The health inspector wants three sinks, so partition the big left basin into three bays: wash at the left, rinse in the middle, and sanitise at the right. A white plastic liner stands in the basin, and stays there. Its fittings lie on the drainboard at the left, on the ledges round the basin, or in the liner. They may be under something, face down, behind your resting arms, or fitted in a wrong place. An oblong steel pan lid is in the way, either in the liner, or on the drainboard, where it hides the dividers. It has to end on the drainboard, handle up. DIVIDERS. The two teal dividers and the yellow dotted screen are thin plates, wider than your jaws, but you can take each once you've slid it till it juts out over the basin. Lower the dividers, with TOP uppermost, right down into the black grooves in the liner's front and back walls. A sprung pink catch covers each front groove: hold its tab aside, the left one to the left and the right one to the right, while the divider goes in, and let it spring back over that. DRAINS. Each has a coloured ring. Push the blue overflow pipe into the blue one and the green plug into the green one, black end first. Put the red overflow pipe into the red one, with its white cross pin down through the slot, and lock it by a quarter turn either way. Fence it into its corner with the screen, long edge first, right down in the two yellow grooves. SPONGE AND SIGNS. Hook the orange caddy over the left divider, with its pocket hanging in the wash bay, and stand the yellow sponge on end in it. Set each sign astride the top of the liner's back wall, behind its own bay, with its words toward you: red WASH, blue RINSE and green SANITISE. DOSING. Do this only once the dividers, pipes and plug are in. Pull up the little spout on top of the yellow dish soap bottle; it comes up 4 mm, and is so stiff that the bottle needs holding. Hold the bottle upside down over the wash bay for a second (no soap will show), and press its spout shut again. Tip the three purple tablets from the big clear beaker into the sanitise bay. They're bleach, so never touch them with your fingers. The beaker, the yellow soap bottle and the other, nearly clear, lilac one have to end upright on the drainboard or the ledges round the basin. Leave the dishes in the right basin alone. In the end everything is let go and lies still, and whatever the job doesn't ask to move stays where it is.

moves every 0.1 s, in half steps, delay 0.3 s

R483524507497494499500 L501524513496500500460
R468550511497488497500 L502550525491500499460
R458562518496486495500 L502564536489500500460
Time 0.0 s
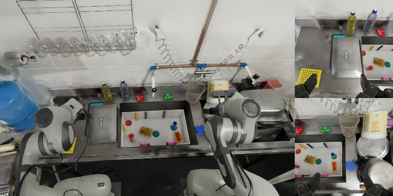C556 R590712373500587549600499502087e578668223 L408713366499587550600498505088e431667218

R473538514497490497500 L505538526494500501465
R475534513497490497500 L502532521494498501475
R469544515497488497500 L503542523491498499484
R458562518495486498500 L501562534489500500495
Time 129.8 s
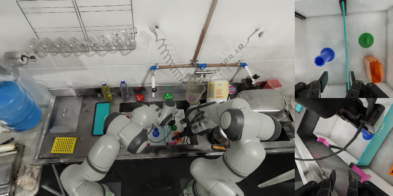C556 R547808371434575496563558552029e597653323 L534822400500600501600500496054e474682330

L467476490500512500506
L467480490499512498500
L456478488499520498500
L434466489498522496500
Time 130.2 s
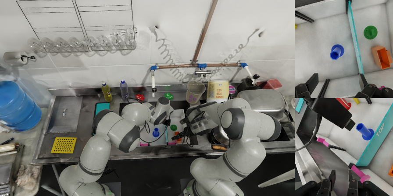C556 R547808371434575496563558552029e598654324 L523812397500600499598500482084e465671327

L458474494499512498500
R472498512497504508500 L464486491499512498500
R444496522491506515500 L457490492497520499500
R427498529489508520500 L431480492497520497500
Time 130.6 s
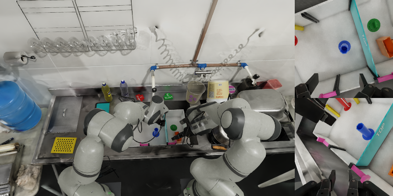C556 R547808371434575496563558552029e598654324 L513807395501600498596499471084e459665325

R457500521494506511500 L454482498498512496500
R459500517494506511500 L462490492498512496500
R446498521491506515500 L456494493498518496500
R427500529491506519500 L431488497498518496500
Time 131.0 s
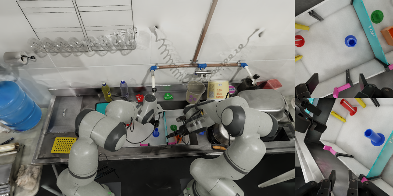C556 R536807374427568495559567546029e600658329 L502804394501600496592498460084e452660323

R455504521494506511500 L452488499498512496500
R458500520494506511500 L464494496498514496500
R446498521491508515500 L455498497498518496500
R427502529491508519500 L429494502498518496500
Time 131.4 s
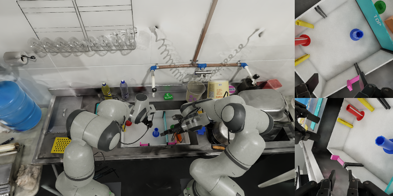C556 R524807379419559495553575539029e604665336 L489801393502600495586495449084e446656321

R454506520494504511500 L452492501499512498500
R459500522494506511500 L463496500499512498500
R447496523491508515500 L455498502499516498500
R429502528491508519500 L427498507501518497500
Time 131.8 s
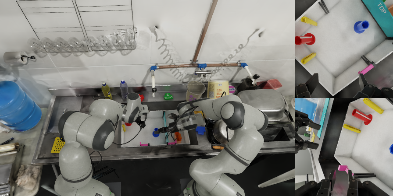C556 R513807382414551495547582533029e605672341 L479801392503600493580493440084e441654320

R454508520494504511500 L450496506502512499500
R457502522494506511500e490532524 L461500506502512499500
R447496525491508515500 L452502510502518499500
R429502528491508519500 L426502514504518498500
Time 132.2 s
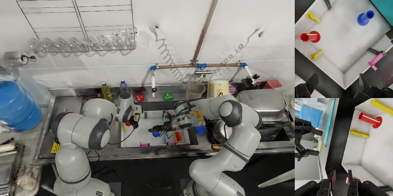C556 R502806386409541496539588526029e606680347 L468800393503600492573493432084e437652319

R453508518494504511500 L450500510504512498500
R459502522495506513500 L462502507503512501500
R450496526491508515500 L453504513503516501500
R429502528491508519500 L430506519504516500500
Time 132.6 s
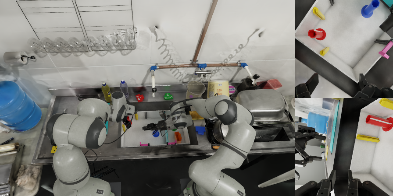C556 R491806390405531498530593519029e604688353 L456800395503600493565493425084e433652318

R453508518494504511500 L452506514504510498500
R457500522494506511500 L462506512504512500500
R451494527491508515500 L452506516504516500500
R431502527491508519500 L428506520504516500500
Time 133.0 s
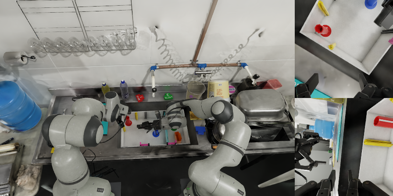C556 R478806394402520500520597512029e603699358 L444801397502600495557495418084e430652319

R451512517494504511500 L450506515502512499500
R456502523494506511500 L463504516503514501500
R449494528491508515500 L455504521503518501500
R432502529491508519500 L430506523503518501500
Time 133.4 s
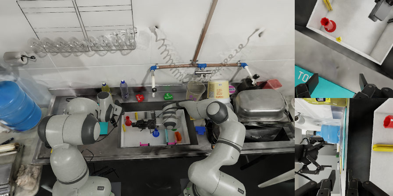C556 R467806398401510504510599506029e599709361 L432802400502600497549497413084e426652320

R451512517494506511500 L449506517502512499500
R486504513 L462504518502512499500
R508494508 L455504521502518499500
R508496503e502490499 L428504526503518501500
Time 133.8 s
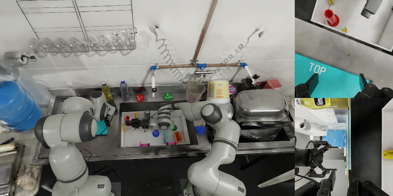C556 R457805402400500507500600500029e595717363 L423802402501600498539498408084e423653321

L452506516502512499500
L465502519502514499500
L456502525502518499500
R503502503 L432502529500518500500
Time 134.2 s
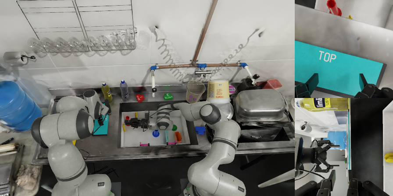C556 R456805403400500509500600500029e594719364 L411803406501600499529499404084e419655323

L453504518500514500500
L475502517500512500500
L478500516500512500500
L466502517500510500500
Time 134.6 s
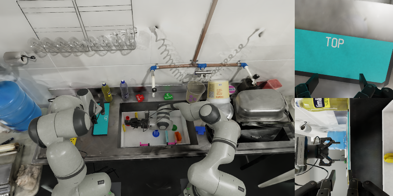C556 R456805403400500509500600500029e593719364 L401803410501600500518500402084e415656325

L471502513500508500500
L482502510500506500500
L487500510500506500500
L486500508
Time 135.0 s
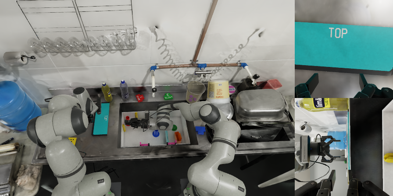C556 R457805403400500509500600500029e593719364 L395803412500600500510500401084e412658327

L488502507500504500500
L488502507500506500500
L487502510
L491502508
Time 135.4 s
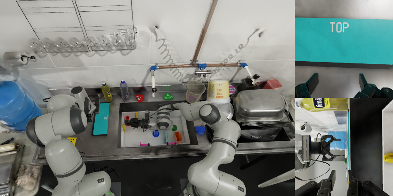C556 R457805403400500509500600500029e593719364 L392803413500600500507500400084e411659327

L498502505
hold
hold
hold
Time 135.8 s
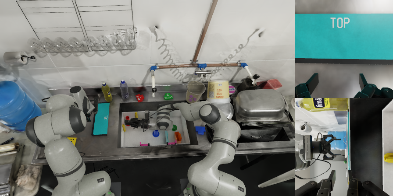C556 R457805403400500509500600500029e593719364 L390803414500600500505500400084e410660328

hold
L496518502
L494534502
L495540504
L495528504
L496516502
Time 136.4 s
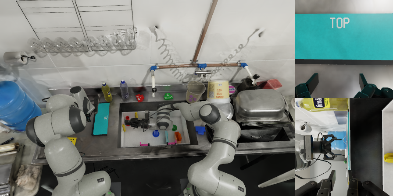C556 R457805403400500509500600500029e593719364 L389807414500600499505499400084e409661329

L498514501
L499514503
L499512503
L499508503
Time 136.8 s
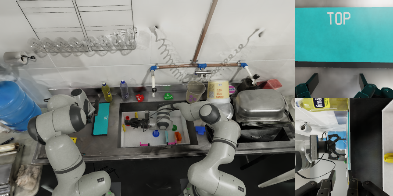C556 R457805403400500509500600500029e593719364 L389812414501600499505499400084e408664332

L499508503
L499506503
L498506501
L498504501
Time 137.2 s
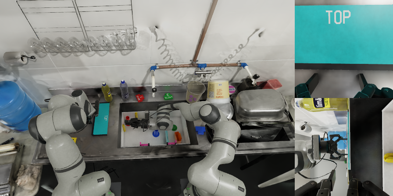C556 R457805403400500509500600500029e593719364 L389813415501600499505499400084e407665333

L498506501
L498506501
L500506500
L500508500
L500508500
L500508500
L500508500
L500508500
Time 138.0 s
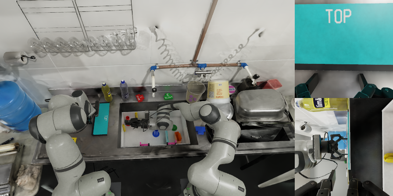C556 R457805403400500509500600500029e593719364 L389814415500600500505500400084e407665334

L500508500
L500508500
L500508500
L500508500
L500508500
L500508500
L500508500
L500508500
L500508500
L500502500
L500498500
L507498501501502502500
L516498502
L527500502
L530500500
L534500499
L539500499
L539500499
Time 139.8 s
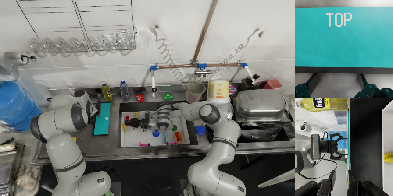C556 R457805403400500509500600500029e593719364 L393814415500600500504500400084e409665334

L538498501
L537500500
L537500500
L538500501
